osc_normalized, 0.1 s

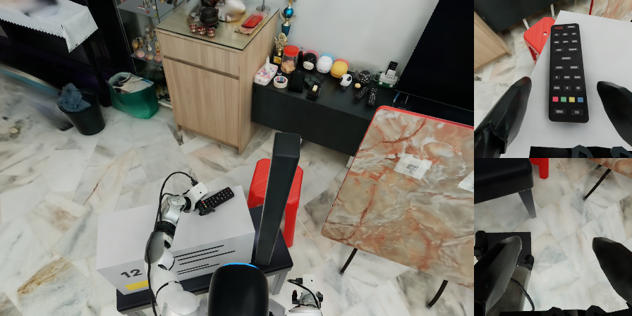R 213 -252 125, 47 -10 -88, -2 -99 11, 76. L 434 158 413, 53 -54 -65, -78 -61 -13, 75. Camera -144 6 1383, 63 4 -77, 8 -100 1

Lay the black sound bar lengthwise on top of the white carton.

[0.014, 0.006, 0.019, -0.062, -0.054, 0.035, -1.00, -0.025, -0.023, 0.075, 0.089, -0.026, -0.060, -1.00]
